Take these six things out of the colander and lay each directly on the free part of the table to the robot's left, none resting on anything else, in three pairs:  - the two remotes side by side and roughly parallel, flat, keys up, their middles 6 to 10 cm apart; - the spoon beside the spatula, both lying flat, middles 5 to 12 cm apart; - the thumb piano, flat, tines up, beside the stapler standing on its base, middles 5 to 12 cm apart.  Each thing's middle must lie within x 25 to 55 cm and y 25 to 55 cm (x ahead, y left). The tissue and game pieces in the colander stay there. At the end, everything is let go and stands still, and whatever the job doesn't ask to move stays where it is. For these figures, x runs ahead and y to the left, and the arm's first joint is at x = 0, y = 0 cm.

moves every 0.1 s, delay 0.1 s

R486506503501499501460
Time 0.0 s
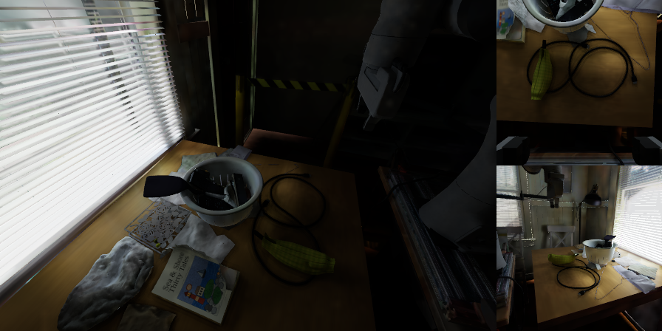C540 R568554356500600499526501596078e678466328

R473512506502498502460
R475512505502498501460
R476511505502498501476
R474508505503498503500
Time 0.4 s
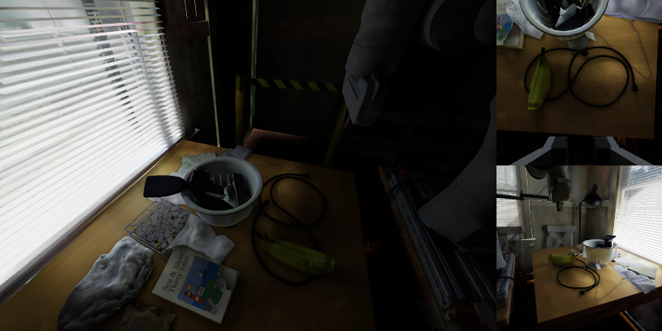C540 R559558358497600501524500597015e666463331

R466515507503498503500
R474514505
R475510506503498501500
R473509506504498502500
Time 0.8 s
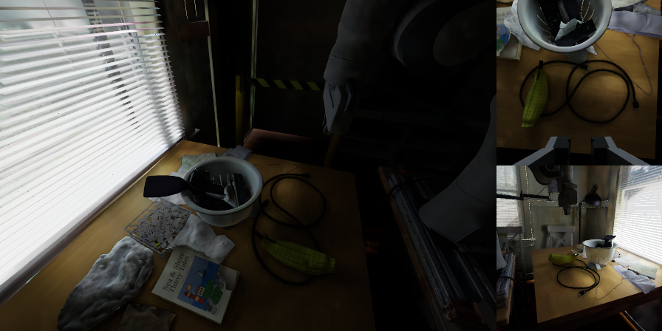C540 R549563360494600504522498598015e655461333

R466515507504498503500
R475514506
R476510506502498502500
R473509506503498502500
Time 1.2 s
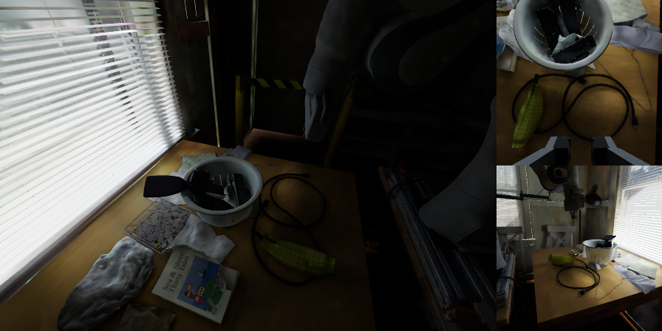C540 R537568363491599508519494598015e641461337

R465515507503498502500
R474513506
R475510506502498502500
R473510506503498503500
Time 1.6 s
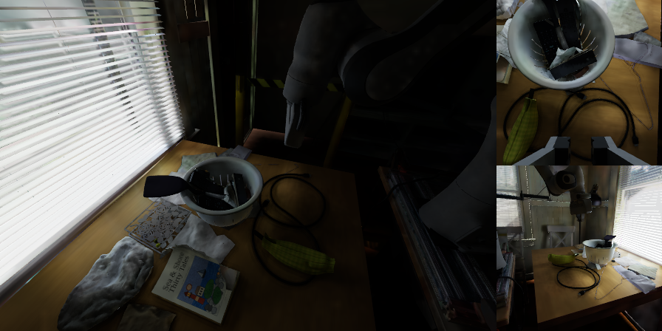C540 R527573365488599510517492598015e630462340

R466516507503498503500
R475514505502498501500
R476509505503498502500
R473509506503498502500
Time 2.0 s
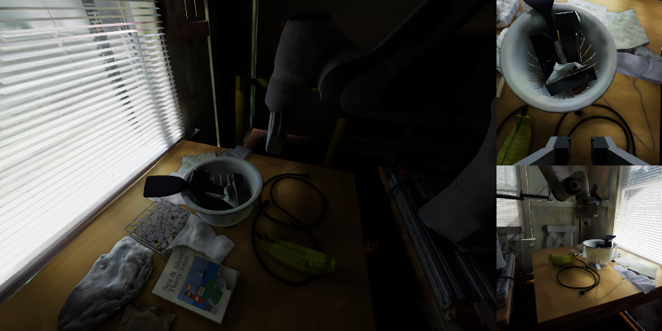C540 R516578367485598513514489598015e619466343

R465516507503498502500
R473515506
R475510505503499502500
R473509505503498503500
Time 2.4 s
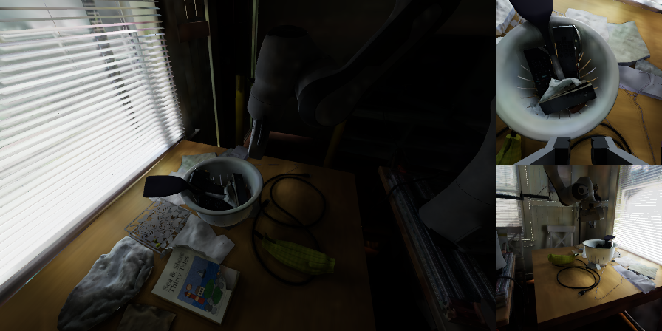C540 R505583370482597516512486598015e609471346

R465515507503498503500
R474515506502498502500
R475511506503498502500
R473510505503498502500
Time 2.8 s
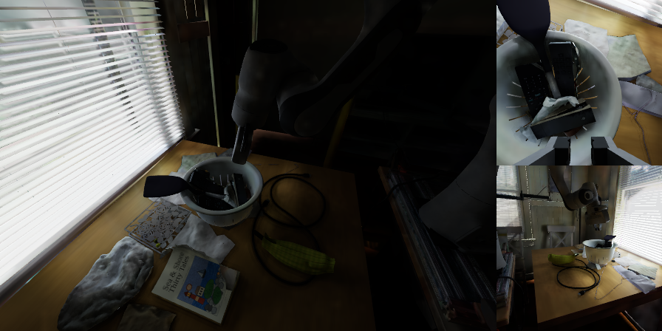C540 R493588373477595520510482598015e599478347

R466515506503498502500
R474513505502499502500
R480508504502499502500
R483505504502499501500
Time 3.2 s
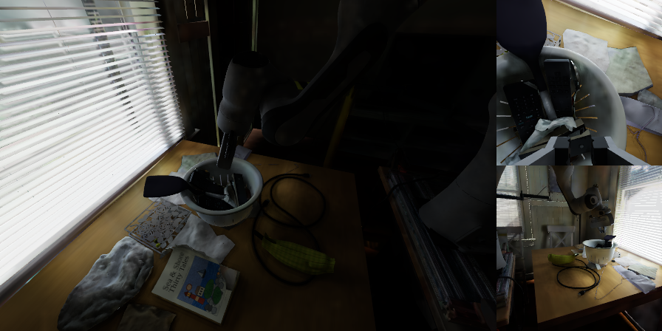C540 R483592374475594522508480598015e592484348

R482508504502499501500
R485509503
R489505502502499501500
R490503501
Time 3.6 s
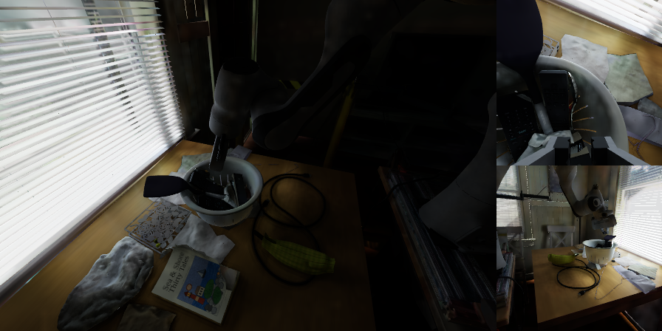C540 R477595376473593523507478597015e588488349

R492504501
R492504501
R492504502501499501500
R492504501
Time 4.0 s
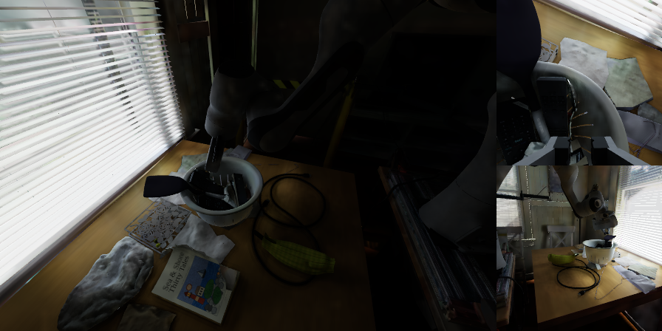C540 R474596376472593524507477597015e586490349

R494504501
R497502500
hold
hold
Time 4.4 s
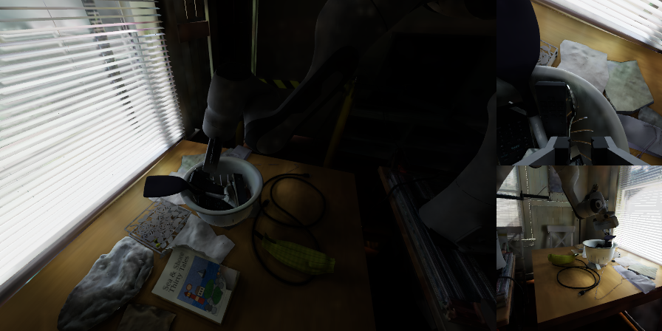C540 R473597377471593524507476597015e585492349

hold
R498508501500499504500
R496516503501497509500
R494527505501496514500
R494530505501495515500
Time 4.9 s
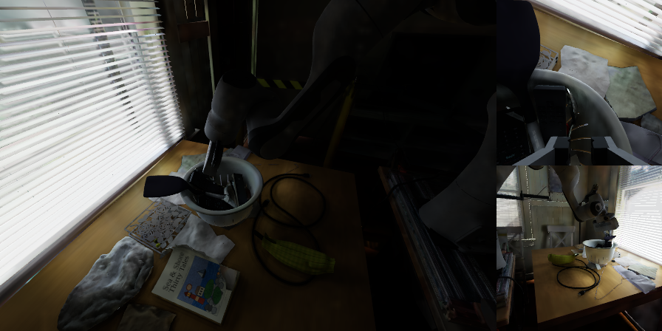C540 R471602378461589524506476597015e583495349

R495517503501497510500
R495513503500498507500
R493511502500498506500
R493517503500498507500
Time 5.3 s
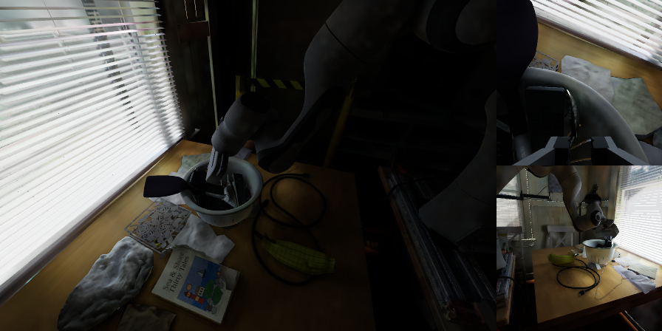C540 R469608379450583523505477597015e579501348

R494517504501499504500
R493508502
R493505501
R495506501500500501500
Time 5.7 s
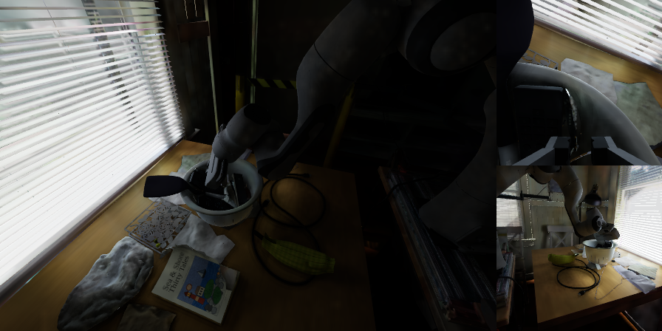C540 R467614380446581523504476597015e575507348

R496507502
R495506502
R495506502
R496506501
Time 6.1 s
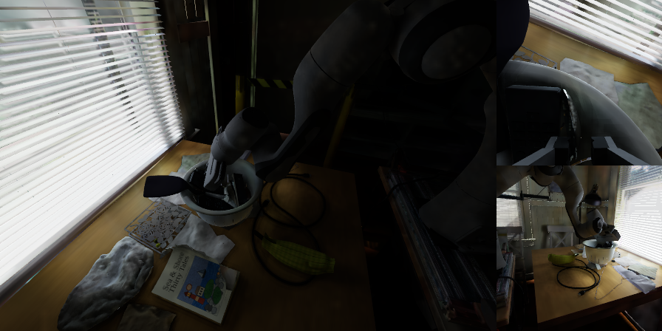C540 R466616381445580523504476597015e574510348

R498503501
hold
hold
hold
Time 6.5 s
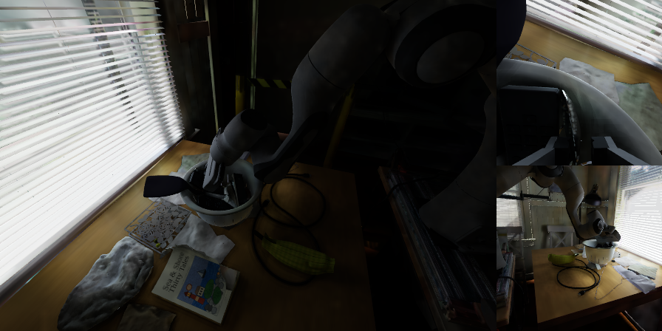C540 R465617381445580523505476597015e574511348

hold
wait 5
R500500500500500500495
R500500500500500500495
R500500500500500500495
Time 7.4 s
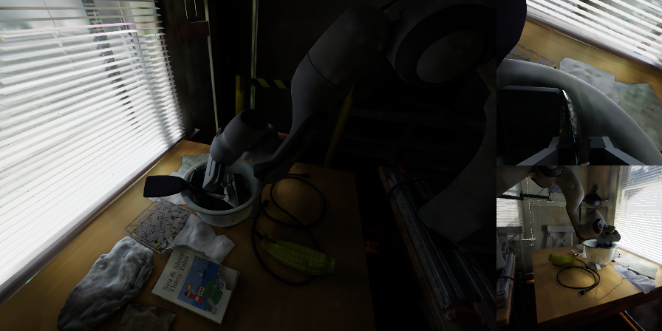C540 R465617381445580522504476597007e574511349

R500500500500500500495
R500500500500500500495
hold
hold
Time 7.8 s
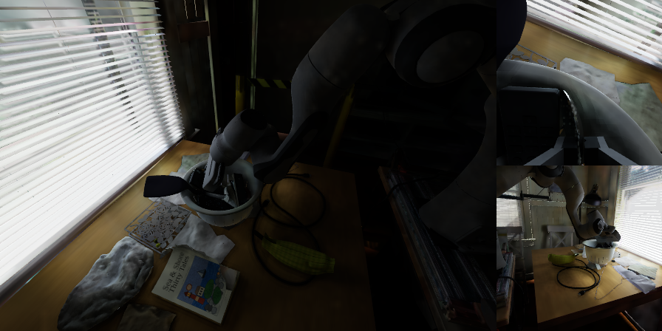C540 R465617381445580522505476597005e574511349

hold
R500500500500500500506
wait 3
R495493499
R490486498
R481473496
R476466495
R480459494500498498500
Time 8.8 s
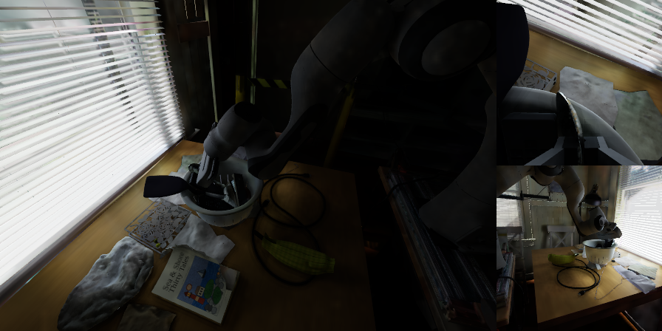C540 R458608380444580523505476597004e576507351

R485456494500495496500
R507461495500490492500
R524468496500486490500
R538476496499484489500
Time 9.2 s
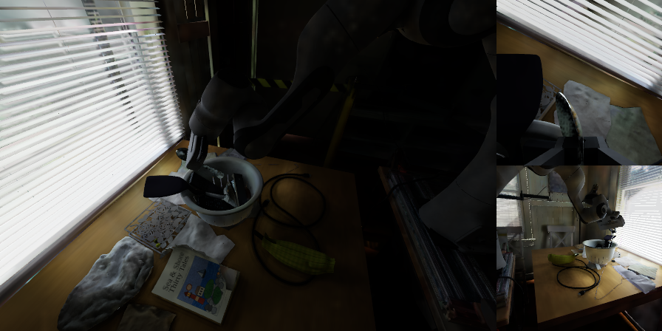C540 R459592378450585517489475596004e583498356

R539477497500484489500
R536480497500485489500
R533482496500486490500
R523489497500491493500
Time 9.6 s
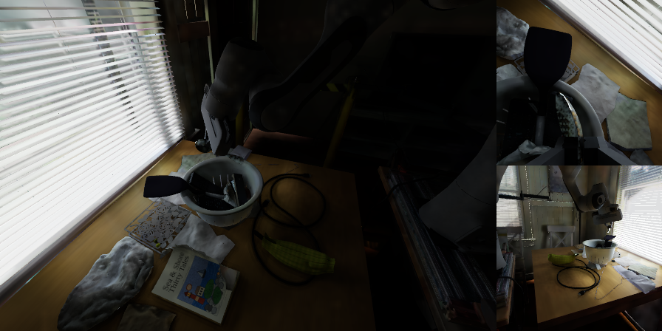C540 R474583377462592507464478590004e595486362

R524490498500491493500
R529491495500487491500
R525492497500491493500
R526492499501491493500
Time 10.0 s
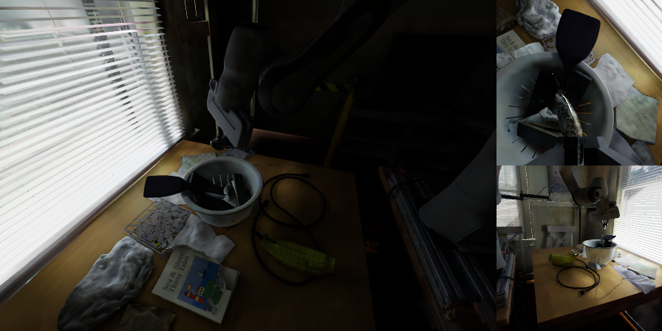C540 R483580376470595503450481585004e601481363

R529498495501487491500
R524498496499491493500
R524497498500492494500
R530503495500488492500
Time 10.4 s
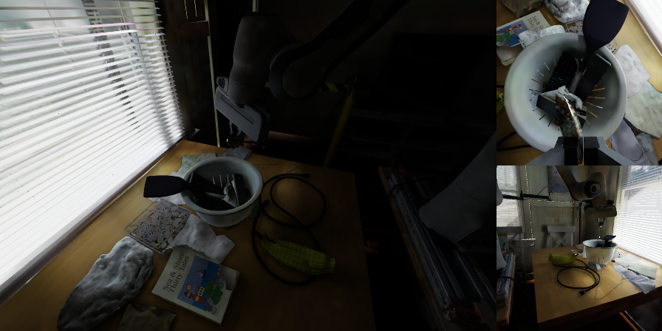C540 R493578375480598501436487576004e607476362

R526502497500491494500
R524501498501491494500
R528508495501488491500
R526508495501491493500
